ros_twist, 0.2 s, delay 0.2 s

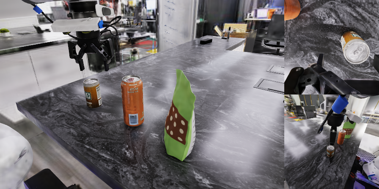R 388 177 150, 2 -1 -100, -52 85 -2, 86. Camera 14 -382 372, 66 60 -45, 66 -75 -3

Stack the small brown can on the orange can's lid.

twist: {linear: {x: -0.002, y: 0.024, z: -0.014}, angular: {x: -0.02, y: 0.03, z: -0.05}}
gripper: {position: 0.085}
